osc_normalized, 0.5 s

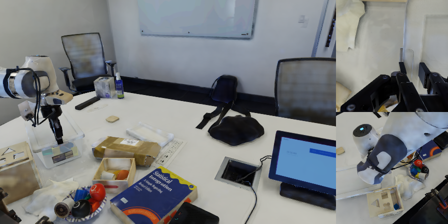R 519 245 131, -4 -1 -100, 45 89 -2, 26. Camera 38 -536 631, 79 43 -44, 46 -89 -3

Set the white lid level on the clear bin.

[0.000, 0.000, 0.000, 0.000, 0.000, 0.000, 1.00]
